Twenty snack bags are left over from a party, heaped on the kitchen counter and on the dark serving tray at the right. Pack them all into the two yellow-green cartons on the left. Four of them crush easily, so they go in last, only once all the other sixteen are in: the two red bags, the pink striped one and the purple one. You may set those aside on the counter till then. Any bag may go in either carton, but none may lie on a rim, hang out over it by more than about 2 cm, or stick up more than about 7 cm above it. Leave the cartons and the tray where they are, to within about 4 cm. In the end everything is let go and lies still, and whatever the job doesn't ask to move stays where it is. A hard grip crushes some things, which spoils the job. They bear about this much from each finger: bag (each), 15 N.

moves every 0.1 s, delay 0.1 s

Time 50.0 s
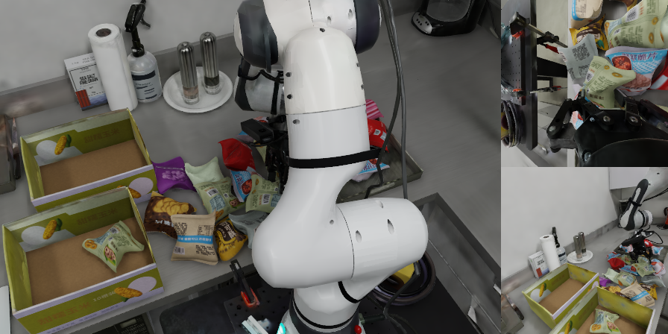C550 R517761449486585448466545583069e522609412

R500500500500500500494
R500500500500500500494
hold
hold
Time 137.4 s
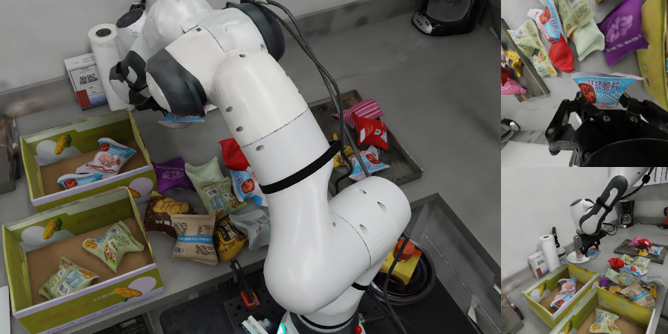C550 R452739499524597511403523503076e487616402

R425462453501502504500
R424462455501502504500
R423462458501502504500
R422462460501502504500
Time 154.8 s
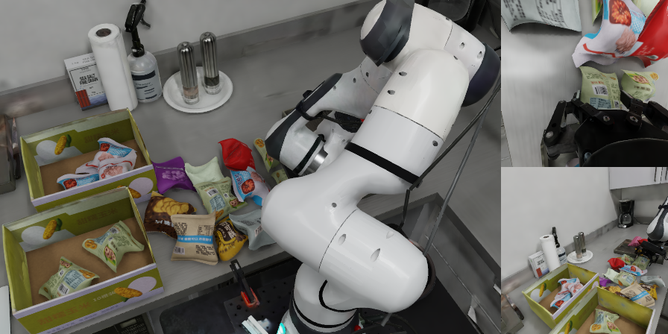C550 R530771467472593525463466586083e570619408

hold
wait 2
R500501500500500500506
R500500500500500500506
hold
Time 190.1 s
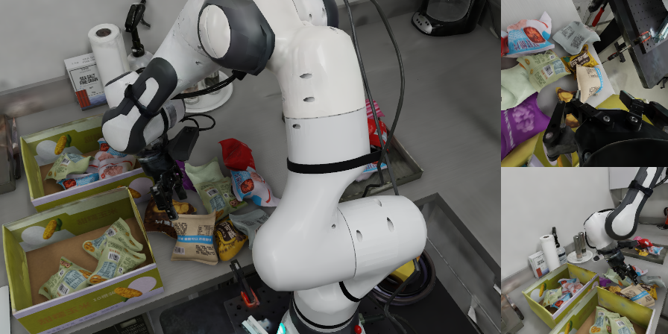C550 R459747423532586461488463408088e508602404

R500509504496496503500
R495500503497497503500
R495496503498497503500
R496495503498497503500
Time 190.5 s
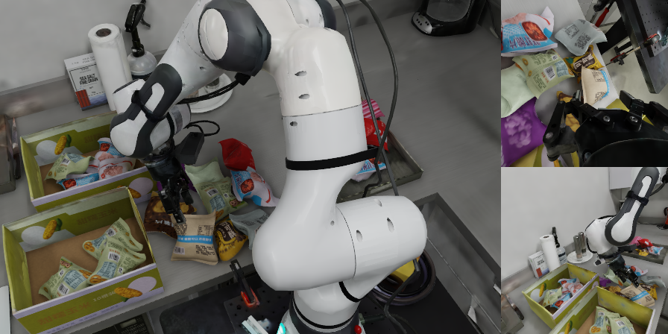C550 R462752424533585460490461409088e508607407

R497496502498497503500
R497496500498498502500
R498496499
R499497498
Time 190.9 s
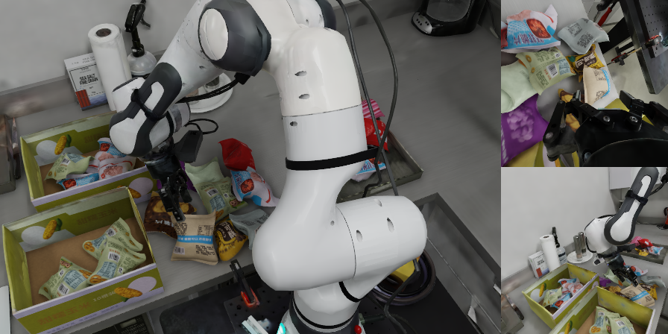C550 R461751425533586460493460409088e508607407

R500497498
R501498498
R501498498
R501498498
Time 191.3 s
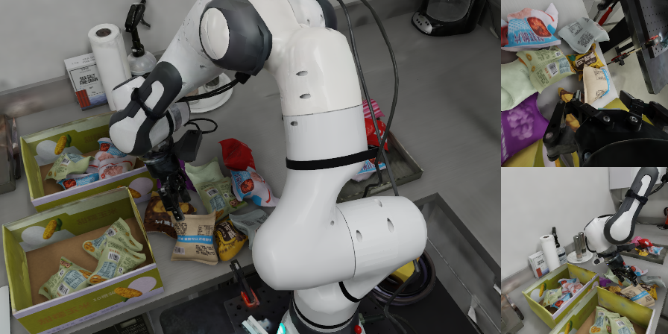C550 R461751425532586460493460409088e508607407

R500499498
hold
hold
hold
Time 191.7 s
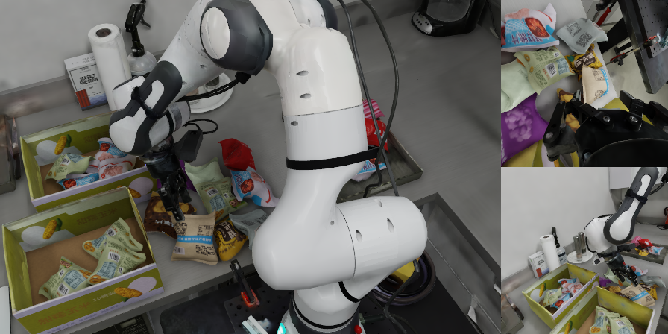C550 R461751424532585459493459409088e509607407

hold
R501502499
R502505498
R503507497
R504510495
R505512494501500501500
R506513494
R506514496
R506515497
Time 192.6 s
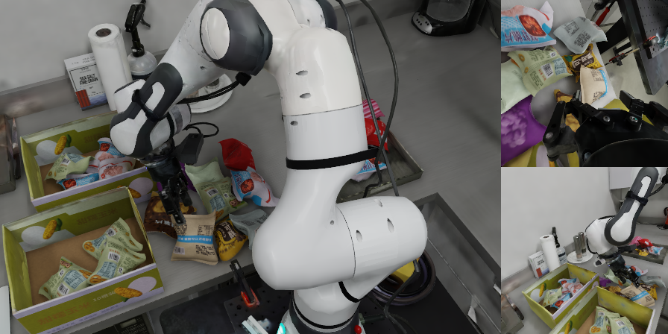C550 R461752422532585458493458410088e509607408

R506516498503500501500
R505515499503500501500
R505515499503500501500
R505515499503499501500
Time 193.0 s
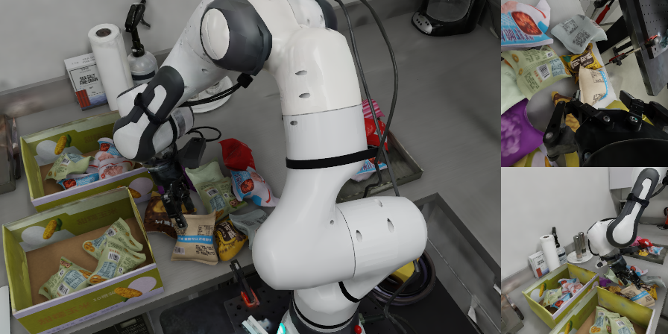C550 R462754421532584457492457410088e509608408

R505516499504499501500
R506517499504499501500
R506517499504499501500
R506517499504499500500
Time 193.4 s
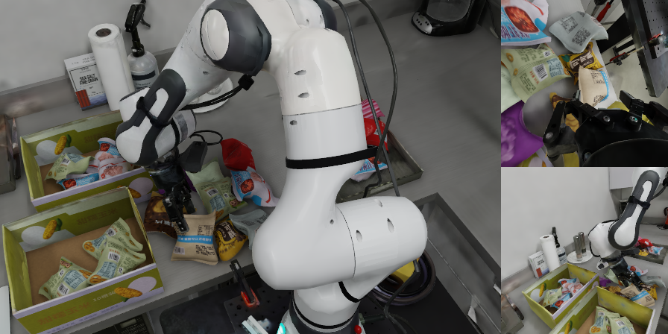C550 R463756420531585457493457410088e509609409

R506517499504499500500
R506518498504500500500
R505518497504500500500
R505518497504500500500
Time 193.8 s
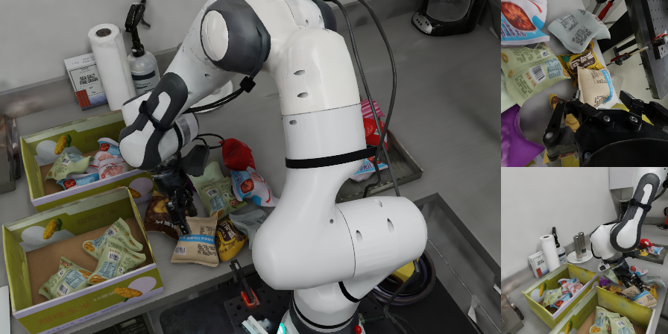C550 R464759419531585457493457410088e509610409

R505518497504500500500
R505518498504500500500
R505518498504500500500
R505518498504500499500
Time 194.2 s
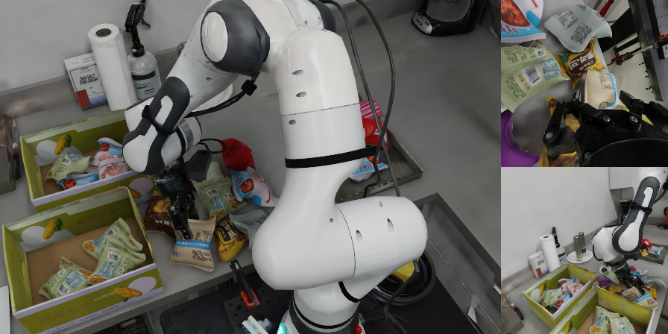C550 R465762418531585456493456410088e508611410

R505517498504500499500
R505516499505500499500
R503513500505500499500
R502511501505500499500
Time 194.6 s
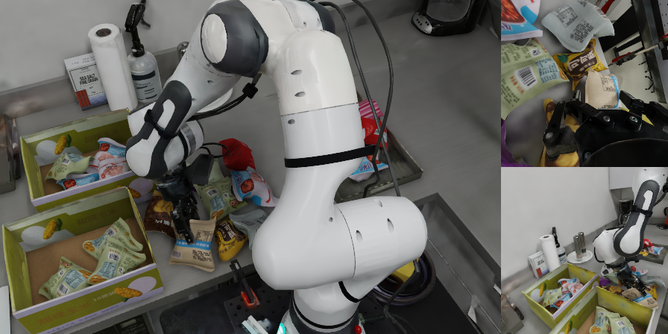C550 R466764417531584456493456411088e508612411

R502509502505500499500
R502508502505500499500
R502508502505500499500
R502508502505500499500
R501507501504500499500
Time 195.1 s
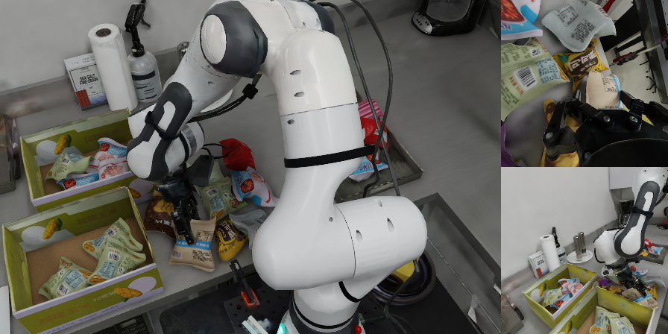C550 R466765417531585457493457410088e508613411

R501505501503500500500
R500500500500500500500
R500500500
hold
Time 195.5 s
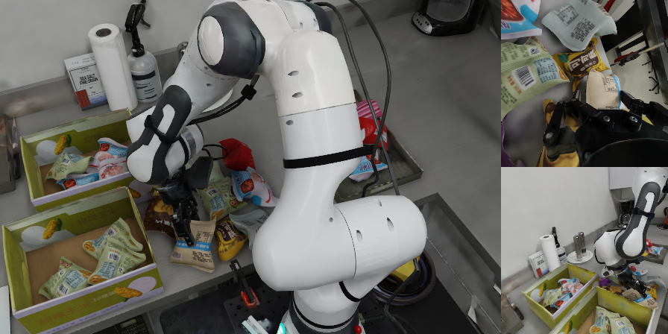C550 R466766416532585459494458409088e507613411

hold
R500498498
R499496495
R499495493
R499493491
R498492491
R499494492
R500496493
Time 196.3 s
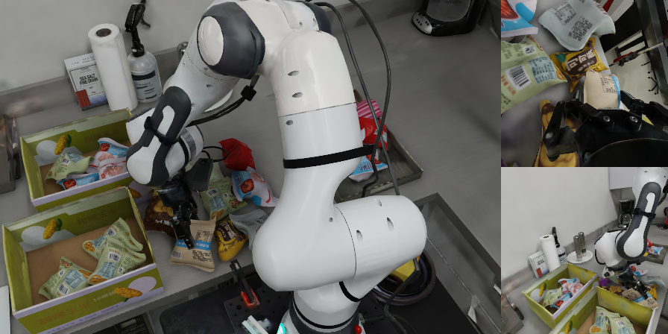C550 R466766415532585458494458410088e507613411

R500495495
R500495496
R500494498
R499494498
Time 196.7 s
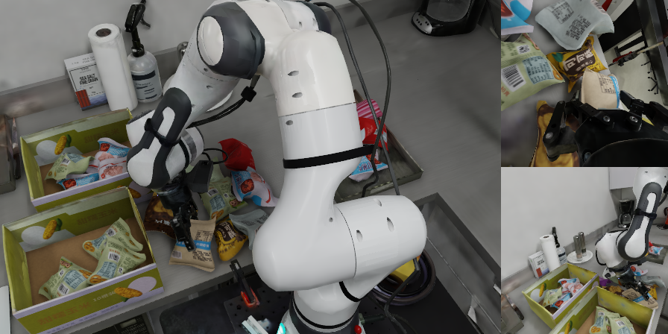C550 R467766414532585458494458410088e507613411

R499494498
R499494498
R500494499
R500494499
R500495499
R500497499
R500499499
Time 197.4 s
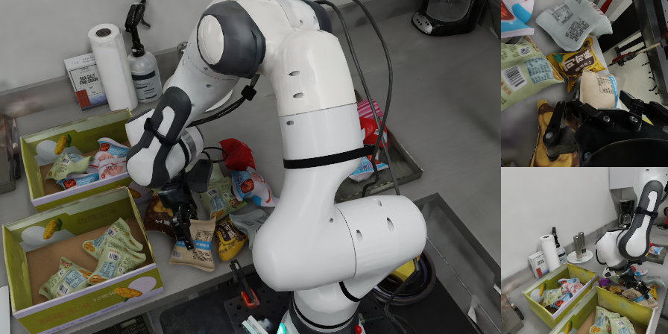C550 R467765414532585459494459409088e507611410

R499500499
hold
hold
hold
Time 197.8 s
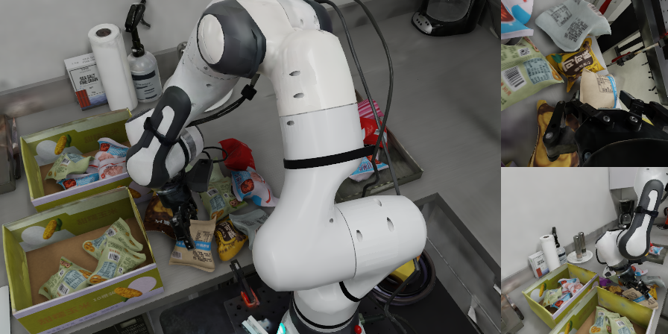C550 R467765413532585459493458409088e507611410

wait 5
R500501500500500500495
R500501500500500500495
hold
hold
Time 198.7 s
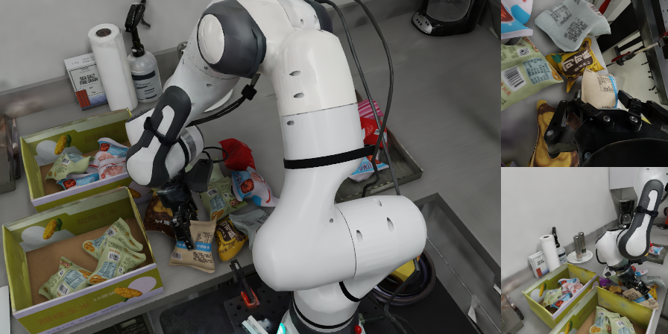C550 R466765413532585458493458409082e507611410

hold
hold
R500501500500499500505
R500501500500499500505
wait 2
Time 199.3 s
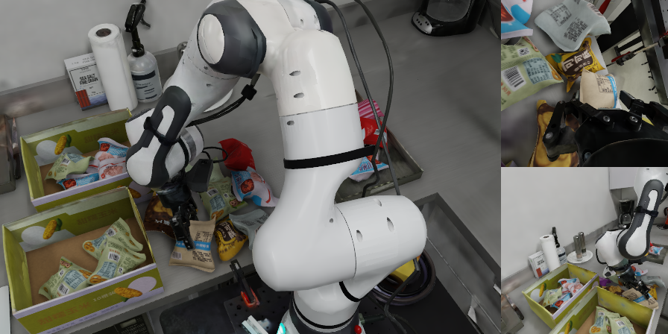C550 R466765413532585458493458409088e507611410

R500501500500500500494
R500501500500500500494
hold
hold
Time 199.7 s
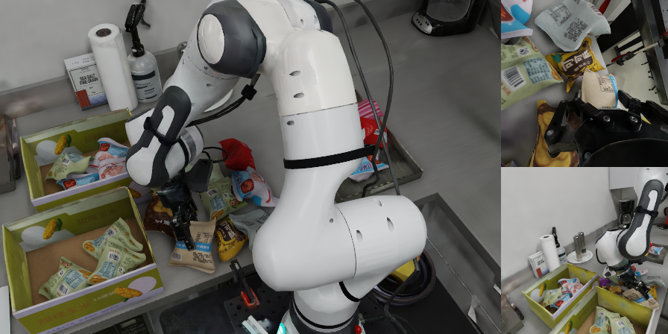C550 R466765413532585458493458409081e507611410

hold
hold
R500500501500500500506
R500500501500500500506
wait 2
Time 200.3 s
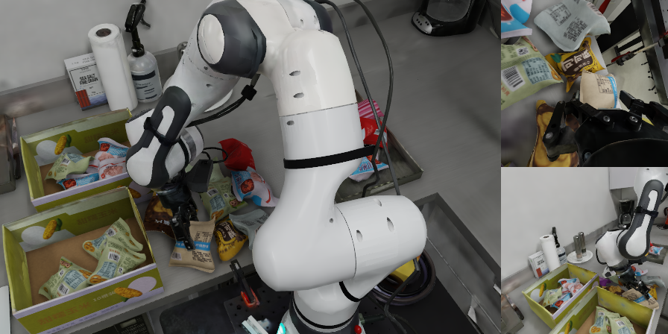C550 R466765413532585458493458409088e507611410

R500500501500500500493
R500500501500500500493
hold
hold
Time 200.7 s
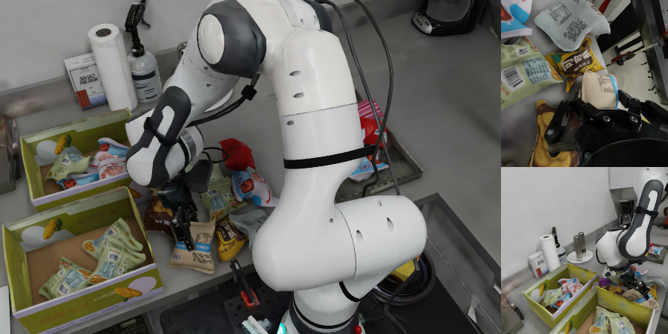C550 R466765413532585458493458409080e507611410

hold
hold
R500500501500500500506
R500500500500499500506
hold
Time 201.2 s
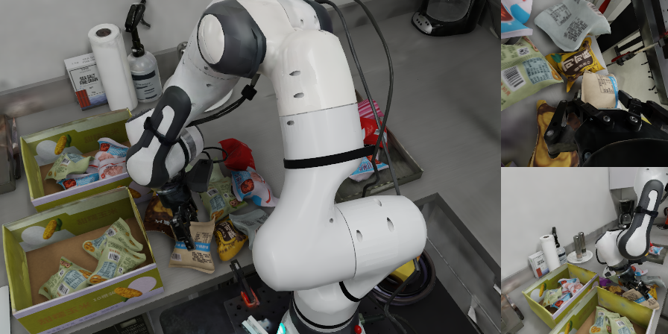C550 R466765413532585458493458409085e507611410

hold
R500500500500499500494
R500501500500499500494
R500501500500499500495
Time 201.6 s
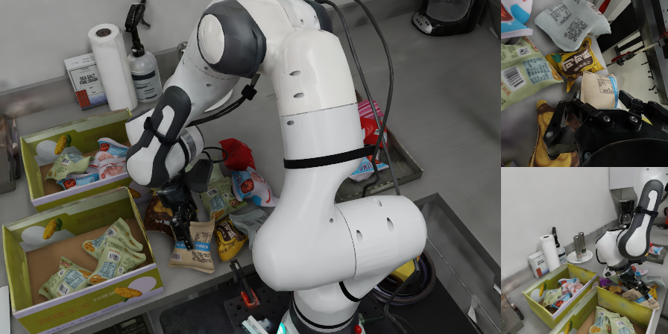C550 R466765413532585458493458409083e507611410

hold
hold
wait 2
R500500500500500500506
R500499500500500500506
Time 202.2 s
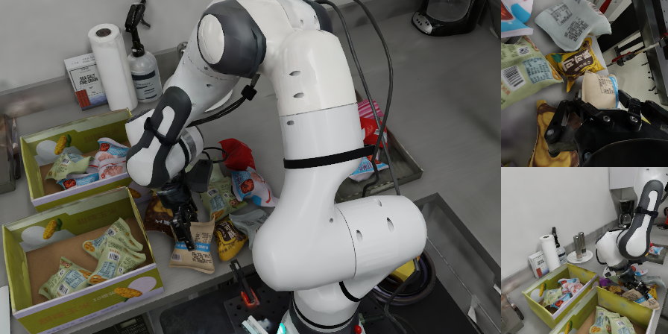C550 R466765413532585459494458409081e507611410

hold
hold
R500500500500500500494
R500500500500500500494
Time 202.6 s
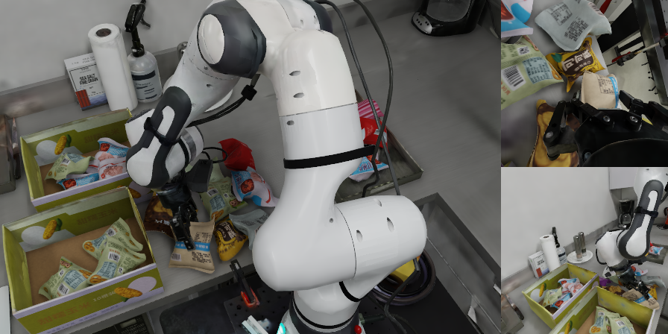C550 R466765413532585459494458409085e507611410

hold
hold
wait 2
R500500500500500500505
R500499500500500500505
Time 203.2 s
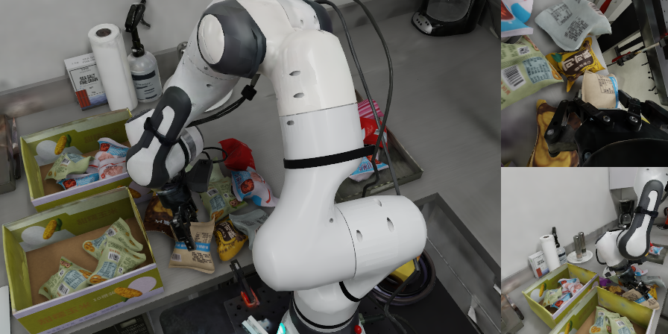C550 R466765413532585459494458409080e507611410

hold
hold
R500500500500500500494
R500500500500500500494
